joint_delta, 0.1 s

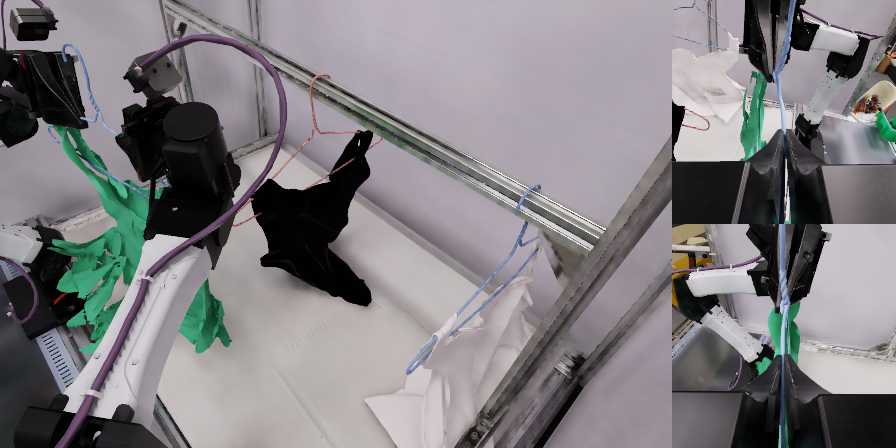R joints 40 75 83 7 -63 14, 162 24 484, -23 96 13, 97 23 -2, 4. L joints -4 47 57 38 74 -59, 138 128 479, 13 -97 19, -97 -9 21, 3. Camera 16 -552 820, 52 52 -68, 73 -68 4

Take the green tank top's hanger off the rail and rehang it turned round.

R502500503491500493496 L500500500500500500531
